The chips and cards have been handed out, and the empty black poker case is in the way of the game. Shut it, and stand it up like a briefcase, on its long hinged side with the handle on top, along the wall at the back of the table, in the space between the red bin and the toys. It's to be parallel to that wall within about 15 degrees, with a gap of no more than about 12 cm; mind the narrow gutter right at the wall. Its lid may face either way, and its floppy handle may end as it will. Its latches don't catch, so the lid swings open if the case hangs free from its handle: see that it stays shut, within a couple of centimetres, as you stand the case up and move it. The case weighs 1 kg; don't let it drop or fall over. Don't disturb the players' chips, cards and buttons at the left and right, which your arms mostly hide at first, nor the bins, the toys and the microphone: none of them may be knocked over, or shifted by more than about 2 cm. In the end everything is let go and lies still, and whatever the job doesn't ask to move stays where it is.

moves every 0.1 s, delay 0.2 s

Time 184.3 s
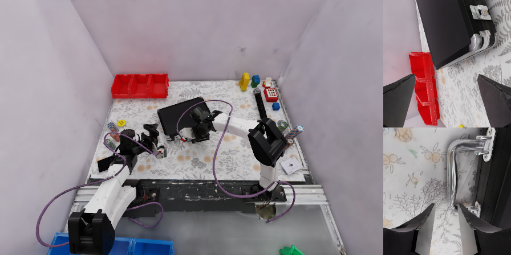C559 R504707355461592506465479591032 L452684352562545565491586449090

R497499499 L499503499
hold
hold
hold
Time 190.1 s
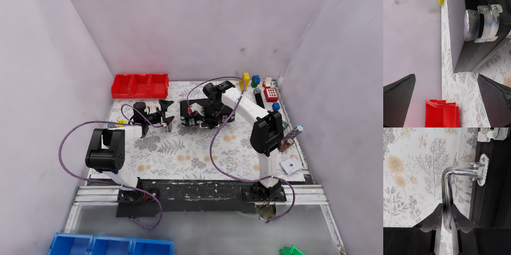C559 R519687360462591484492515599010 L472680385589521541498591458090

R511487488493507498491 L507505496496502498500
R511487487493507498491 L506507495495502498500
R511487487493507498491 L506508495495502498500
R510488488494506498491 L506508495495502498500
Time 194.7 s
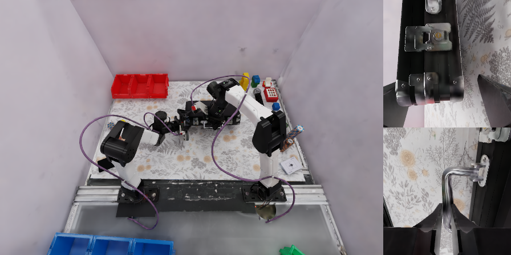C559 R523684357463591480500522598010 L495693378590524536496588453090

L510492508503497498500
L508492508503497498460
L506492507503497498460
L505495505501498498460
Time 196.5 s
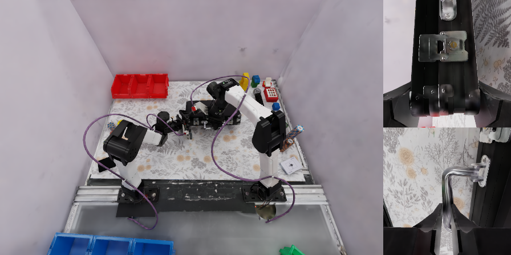C559 R523684357465591480500522598011 L497690380589519541499591458059

R501501498
R504503497
R504503497
R504503497
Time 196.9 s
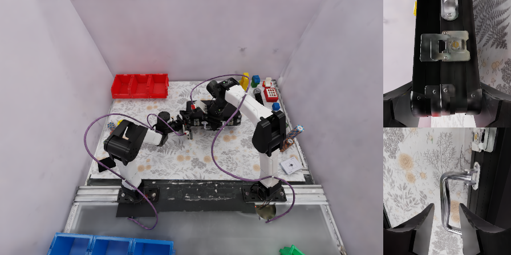C559 R522683358461590481501520598034 L498691380589520540499591458058

R508493487507499498500
R512484477515499498500
R512483466522502499500
R504480466528503502500
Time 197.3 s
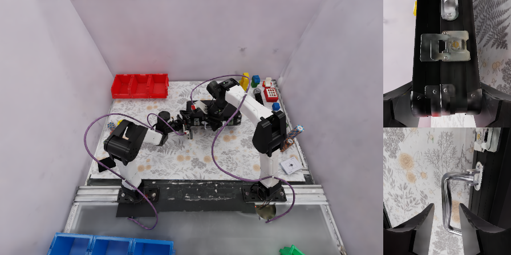C559 R523684356462591481501521598034 L498690380589520540499591457058

R502493472522512504509 L497499501
R500507479512518506508 L494499507499495500490
R497514501509523509513 L489494514495493501490
R494517526513527510508 L489490516491493501490
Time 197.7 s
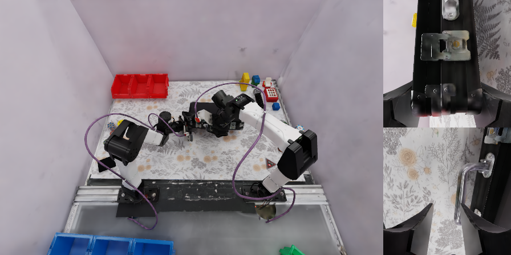C559 R526679345459591505503496600040 L501690377592519533497590457058

R493515537515528511512 L489484520484493501490
R493510541517528512508 L488482521480494501490
R493505543519528514512 L487481521476494501490
R494503544519528514508 L487481520475495501490
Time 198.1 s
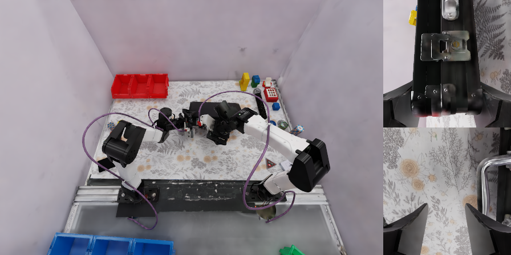C559 R526686344456588518523492597054 L501688380592523532496586449058

R496502544519529514512 L486483518474495501490
R496500545519529514507 L486484515474496501490
R497499545520530515512 L487487514474497500490
R497498545520530515508 L490489513475499500490
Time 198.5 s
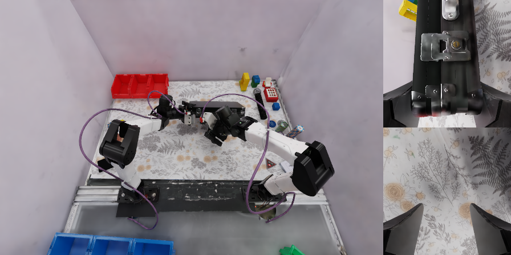C559 R524690351453581537546486588068 L501681386590532529497571430058

R497497544521530515512 L494492512476501499490
R497495545521530515507 L496494510476502499490
R497498543520529515511 L496496507476503498490
R498501541519529515507 L497498505475504498490
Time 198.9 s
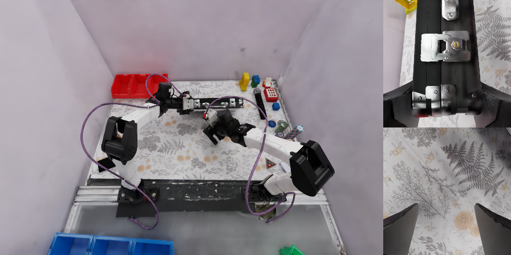C559 R525693359457570557567482572081 L499677392589539524500552415058

R499502539519530514505 L497500502474504497490
R500500539519530515500 L499502500473505497490
R501498539520531515500 L500503497474505497490
R503497538520531516500 L500506494474506496490
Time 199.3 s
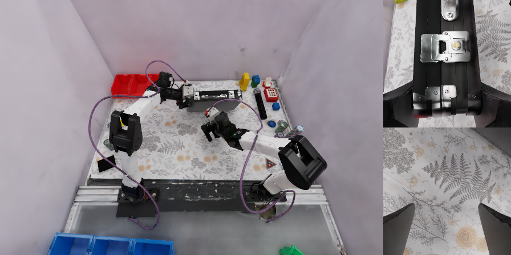C559 R524697367466558574583483553090 L498674399588544518502533406058

R505494529516525512500 L501506488480507496490
R505493526515523512500 L502508484483507495490
R506492523515521511500 L504508481485507495490
R505495523514521510500 L505509483486507495490
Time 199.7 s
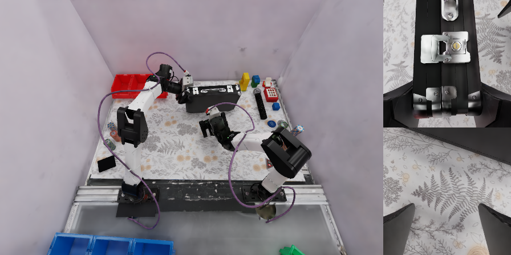C559 R523700375478547585594486532090 L496674403587547511504516401058

R505496518512517508500 L507508485489508495490
R504493516511516507500 L507508487491507495490
R503488517512515508500 L507508486492507495490
R502490518512516508500 L507508486493507494490
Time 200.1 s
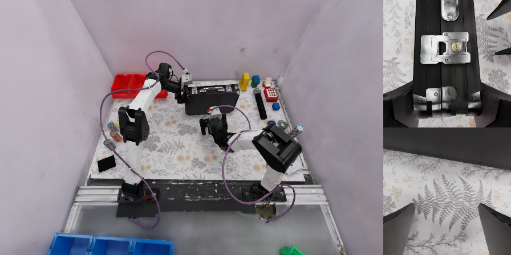C559 R524702378487541590598490519090 L495674403587548508505507400058

R502492518512516508500 L508508487494508494490
R503493517511515507500 L508508489495508494490
R503491513510513506500 L508507490496507495490
R504489510509510505500 L508507489497507495490
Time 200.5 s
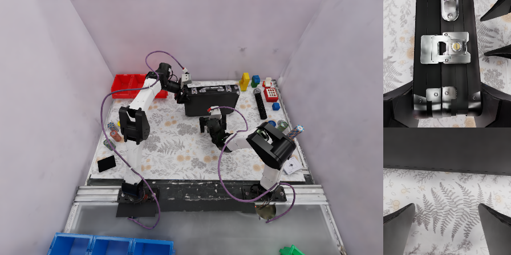C559 R524703381494535593599494509090 L495674402587548505505502400058

R503489508508508504500 L508507489498507495490
R503490507507507504500 L508507491498506496490
R503492506506506503500 L507506493498505496490
R503493506505506502500 L507507494498504497490
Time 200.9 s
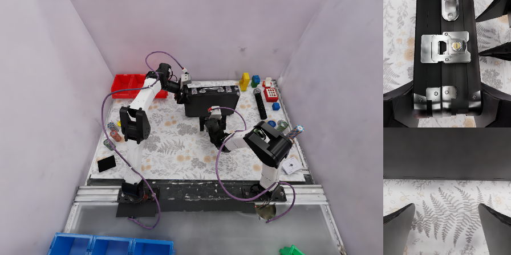C559 R524702383497532595600496505090 L495674401588547503503501400058

R502494505505505502500 L506506495499503498490
R502495504503504501500 L505506496
R501496502502503501500 L504506497
R501497501 L503506498
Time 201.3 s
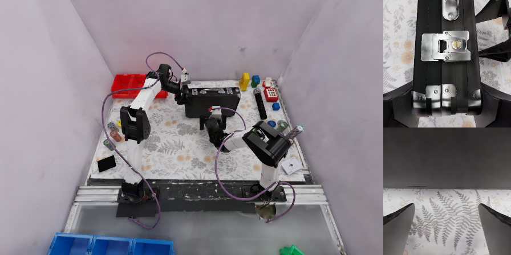C559 R524701384500529596600498501090 L496674400590544500500500400058

L502506500
L501506500
R500502499 L501506501
R500502499 L501506501
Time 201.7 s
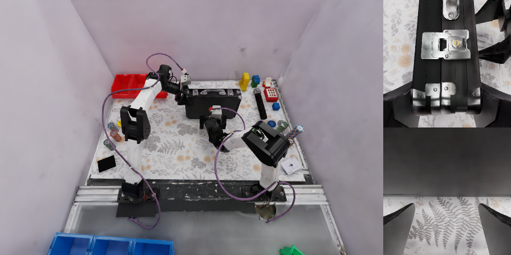C559 R525700384502527596600499498090 L497674399591542498498499400058

L500506501501500503490
L500506501501500503490
L500506501501499503490
L500506501500499503490
L500506501500499503490
L500506501501499503490
L500506501501499503490
L500506501501499503490
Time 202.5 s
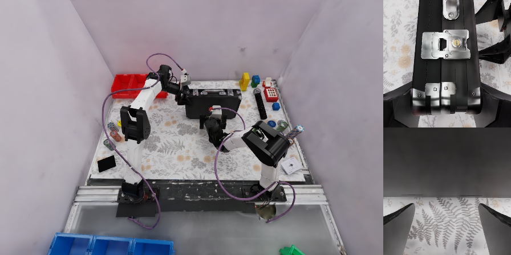C559 R525700384502527596600499498090 L497674399591541498498499400058

L500506502500499504490
L500506502500499504490
L500506502500499504490
L499506502500499504533
L499506502500499504533
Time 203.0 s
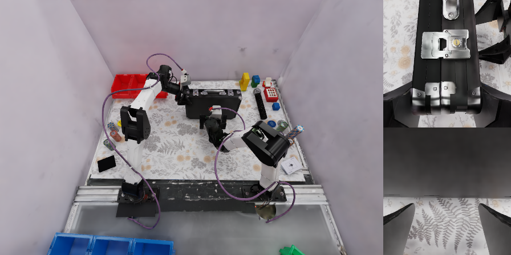C559 R525700384502527596600499498090 L497674399591541498498499400058

L500505502501499504531
L497494511507498502500
L494482516511497501500
L494482515511497501500
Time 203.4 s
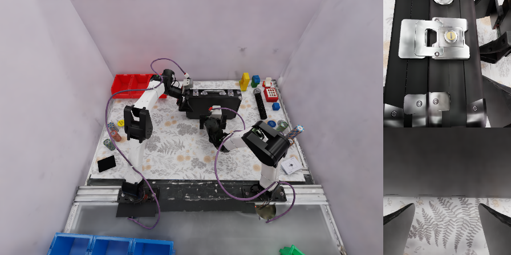C559 R525700384502527596600498499090 L499681395590543491496489401090

L495481514511497500500
R500506501 L486480508510498499500
R500511503 L476480501509499498500
R500518506 L466483494506499498500
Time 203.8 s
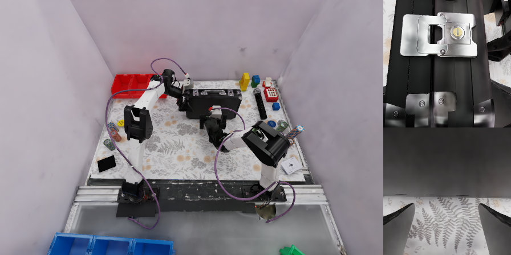C559 R525700384502528596600498499090 L498681397589545494497492400090

R500522510 L461491492503500499500
R499517516 L461497494501499499500
R498510521504501502500 L462500495
R498498524505501503500 L461496499498495498500
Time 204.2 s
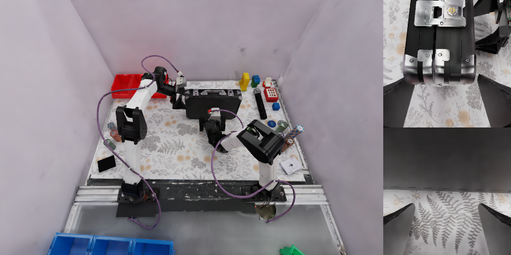C559 R524708384502531595600496500090 L488676398589546500500500400090

R500498520503501501500 L459490503498490497500
R501498514 L462487507499488497500
R501497517 L466480495500486497500
R501498522 L470475484501485497500
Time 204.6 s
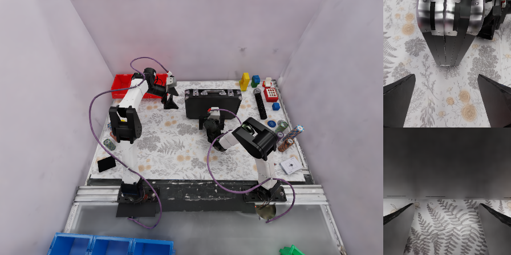C559 R524709389502529596600499498090 L475677399588547506507498400090

R501498525 L474476474500484497500
R502499530 L477471473502483498500
R503498534 L479473474503483498500
R504498536 L481479472501482499500
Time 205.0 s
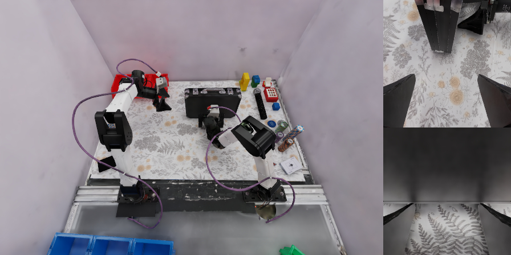C559 R523709393501529596600499499090 L466671393587546518522497402090

R504498529 L486487481500486499500
R504499534 L490493490500490499500
R504499540 L493499498499493499500
R504498537 L494507500497495499500
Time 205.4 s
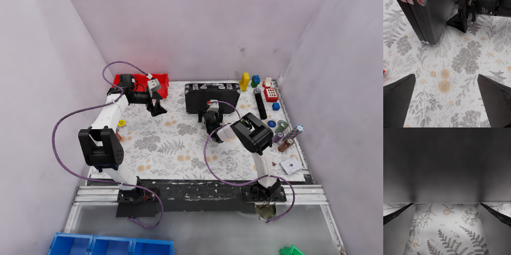C559 R523709401501529596600500498090 L461663383584544532535501407090

R506499541 L495508500497496499500
R507500542 L496505501498497499500
R504499535 L497504501
R505500539501499499500 L497503501
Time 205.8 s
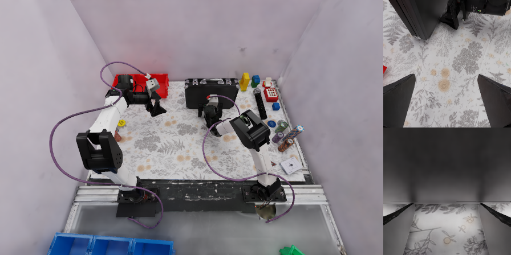C559 R523709412502528596600500498090 L460663382582544535539500408090

R507501541 L497504500
R505500535 L497503500
R506501540 L499502500
R508502538
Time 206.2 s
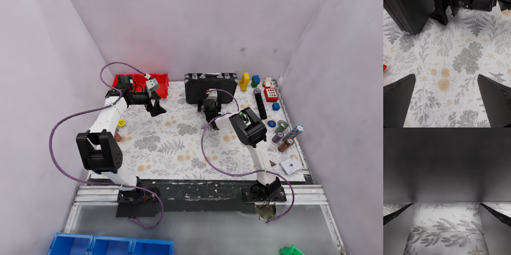C559 R522709423501528596600501499090 L460663383582544536540499408090

R506501534
R507502533
R508502528
R507502528
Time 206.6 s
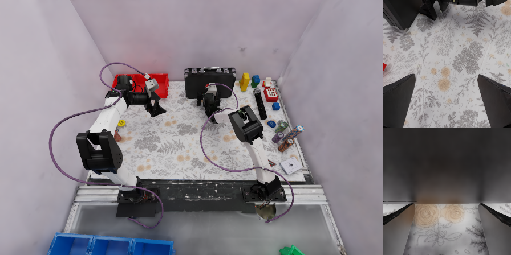C559 R522709433500528596600501499090 L459663383582544536541499409090

R508502524
R509503520
R509503517
R509503516
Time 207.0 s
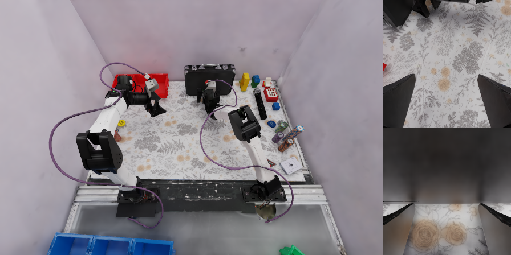C559 R522709440500528596600501500090 L459663383582544536541499409090

R510502516
R510503515
R510503515
R510503515
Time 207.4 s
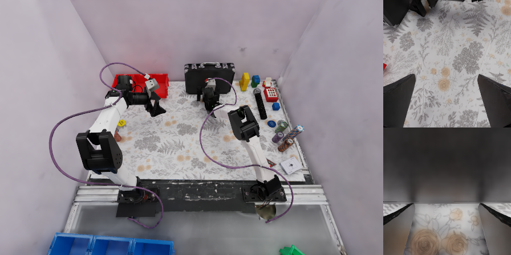C559 R521709443500528596600501500090 L459663383582544536541499409090

R510503512
R511503509
R511503507
R510503507
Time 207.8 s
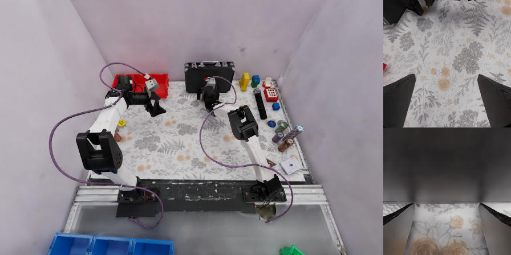C559 R521709445500528596600501500090 L459663383582544536541499409090

R511503507
R511503507
R510503506
R509503504
R507503502
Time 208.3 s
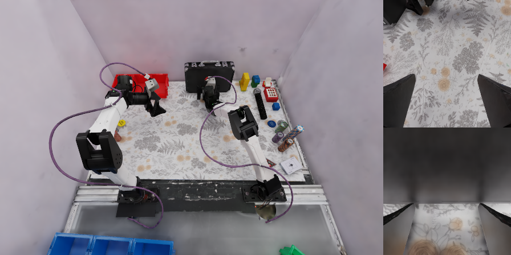C559 R522709446499528596600500501090 L459663383582544536541499409090

R505502501
R503502500
R503502500
R503502500
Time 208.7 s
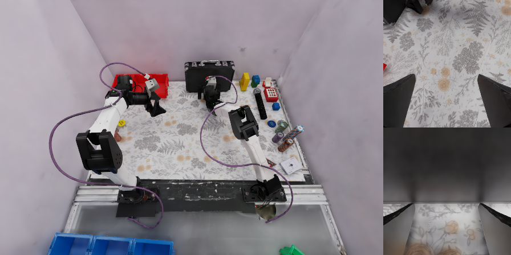C559 R523709447500528596600500501090 L459663383582544536541499409090

R503502500
R503502500
R503502500
R502497485
R501492471
R501490465
R497483458497500499500
R490476455
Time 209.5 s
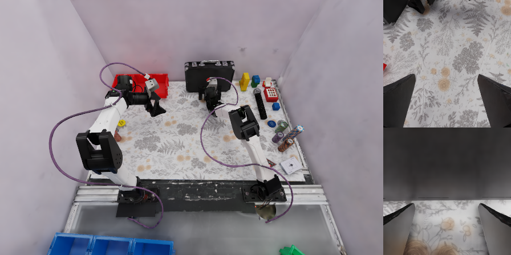C559 R525709444501526597600500499090 L459663383582544536541499409090

R487472459499497500500
R482461456500496500500
R477450454502495501500
R478437452503496502500
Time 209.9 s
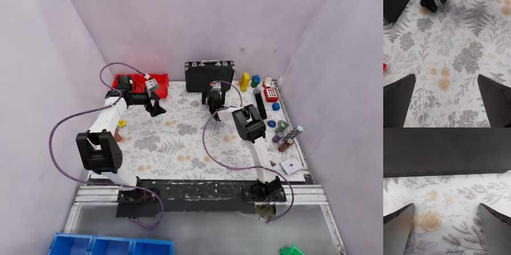C559 R530709434505530595600497495090 L459663383582544536541499409090

R478438466505496504500
R480433469506497505500
R484450478505497505500
R487469479502497503500
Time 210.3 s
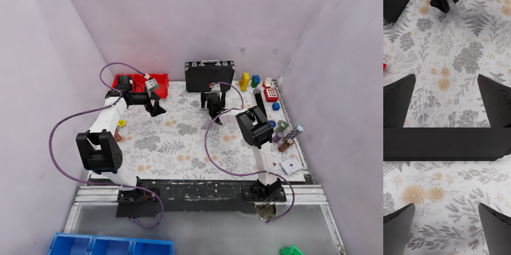C559 R528700423504531595600495497090 L459663383582544536541499409090

R484476486502497503500
R483480488502497503500
R483480488502496504500
R482478489503496504500
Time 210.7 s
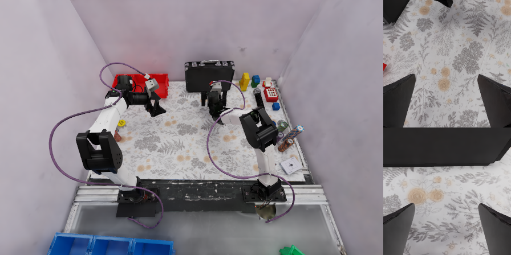C559 R529695420505530595600495496090 L459663383582544536541499409090

R484478491503496504500
R489479496504497504500
R495486499503499503500
R500497501
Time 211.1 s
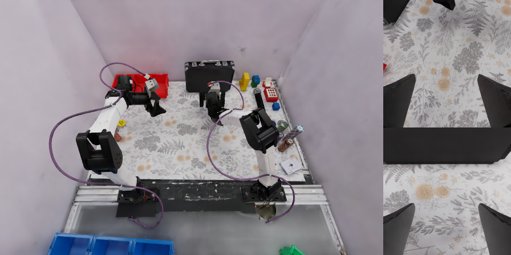C559 R525692417503529596600497498090 L459663383582544536541499409090

R500504501
R500505501
R500504501
R500503501
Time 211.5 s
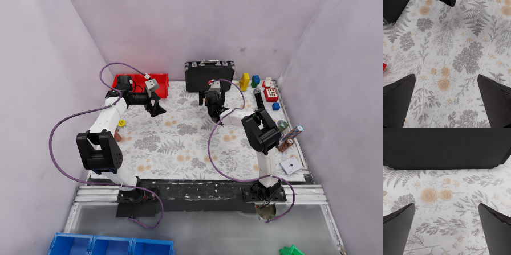C559 R524689417502527596600499498090 L459663383582544536541499409090

R500503501
R499503501
R499503501
R499503501
R500504501
R500504500
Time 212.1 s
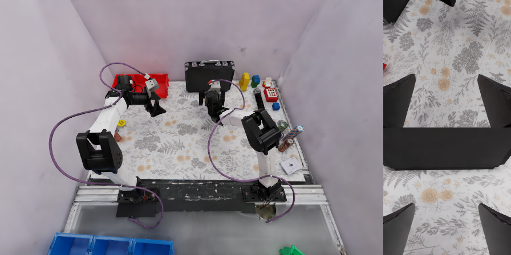C559 R524688417501527596600499499090 L459663383582544536541498409090

R500505500
R500505500
R500504500
R500504500
R500503500
hold
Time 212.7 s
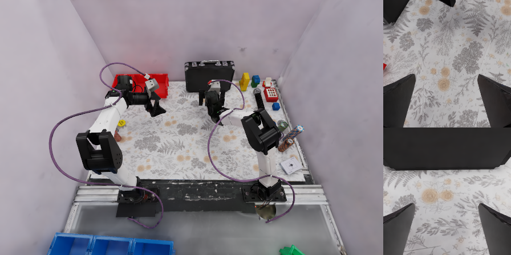C559 R524689417501527596600499499090 L459663383582544536541498409090

hold
hold
hold
hold
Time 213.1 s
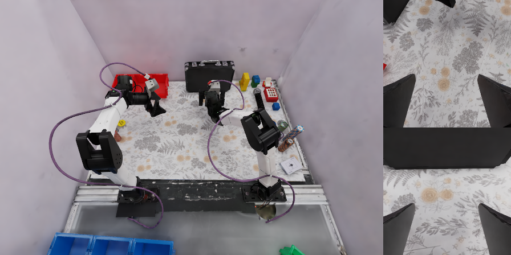C559 R524690417501527596600499499090 L459663383582544536541498409090

hold
hold
hold
hold
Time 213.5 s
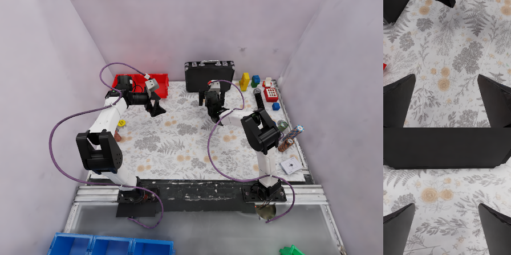C559 R524690417501527596600499499090 L459663383582544536541498409090

hold
hold
hold
hold
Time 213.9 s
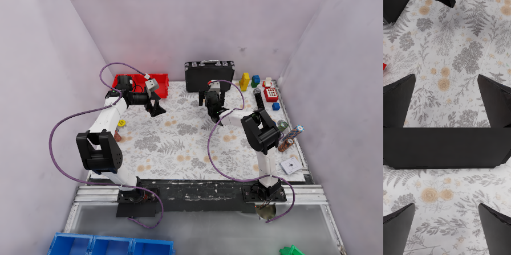C559 R524690417501527596600499499090 L459663383582544536541498409090

hold
hold
hold
hold
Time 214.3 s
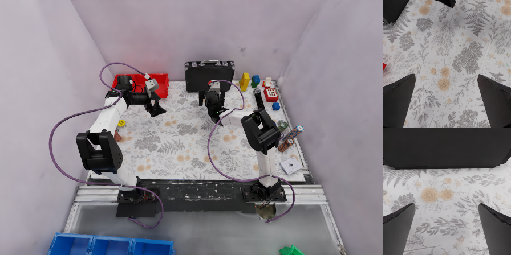C559 R524690417501527596600499499090 L459663383582544536541498409090

done
